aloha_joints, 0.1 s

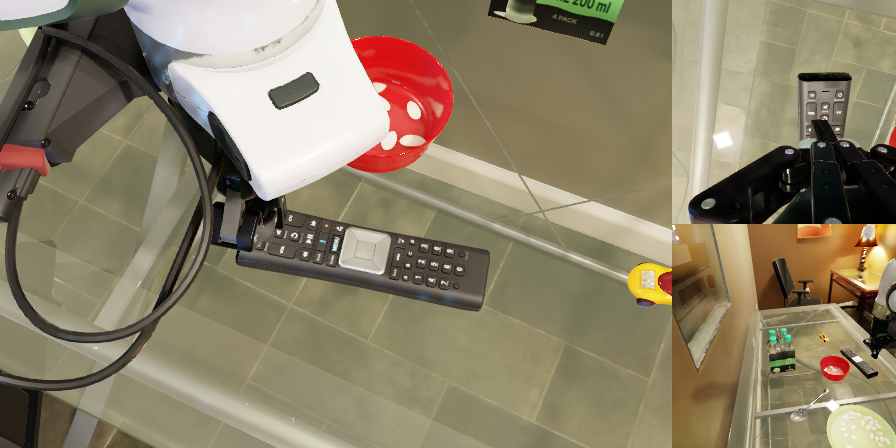R joints -5 14 -1 -134 0 149 12, 515 -50 92, 0 0 -100, 30 95 0, 0. Camera 544 -298 553, 3 45 -89, 100 -8 0
[-0.079, 0.249, -0.022, -2.345, 0.000, 2.600, 0.204, 0.00]

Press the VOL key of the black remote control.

[-0.080, 0.251, -0.023, -2.343, -0.009, 2.603, 0.212, 0.00]
